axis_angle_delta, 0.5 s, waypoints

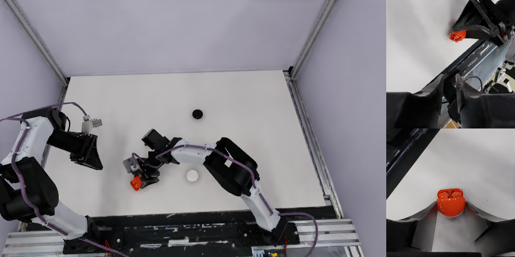R 206 164 35, -45 75 -49, 85 53 3, 49. L 234 290 140, -6 -61 -79, -28 -75 60, 21. Camera -83 -31 918, 50 -2 -86, -4 -100 0

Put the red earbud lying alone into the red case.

right position: -0.2 -0.9 -1.3; rotation: -0.88 -0.48 0.03 9.3; gripper: 0.7
left position: -0.1 0.0 0.2; rotation: 0.42 -0.75 -0.50 0.1; gripper: 2.1
